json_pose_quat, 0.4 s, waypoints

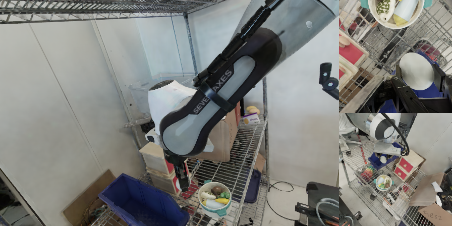R 667 53 192, 7 0 -100, -73 68 -6, 48. Camera 349 346 615, 66 -66 -36, -75 -61 -25
{"arm": {"position": [0.667, 0.053, 0.192], "rotation": [0.034, -0.400, 0.916, -0.017], "gripper": 0.048}}

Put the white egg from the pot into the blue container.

{"arm": {"position": [0.779, 0.132, 0.184], "rotation": [0.098, -0.596, 0.793, -0.075], "gripper": 0.008}}
